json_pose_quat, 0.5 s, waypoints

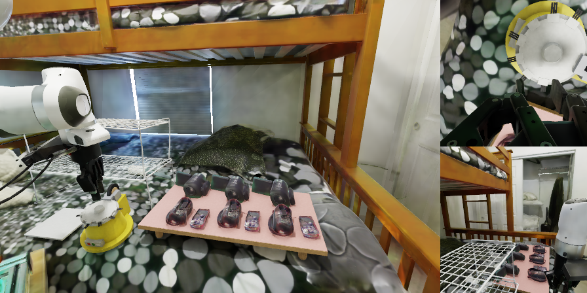R 270 206 196, 8 4 -100, 42 90 7, 35. Camera 217 -471 509, 57 77 -30, 80 -60 -2
{"arm": {"position": [0.270, 0.206, 0.196], "rotation": [0.034, 0.218, 0.975, 0.028], "gripper": 0.035}}

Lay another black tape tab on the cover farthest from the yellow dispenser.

{"arm": {"position": [0.245, 0.244, 0.193], "rotation": [0.044, 0.218, 0.975, 0.030], "gripper": 0.034}}
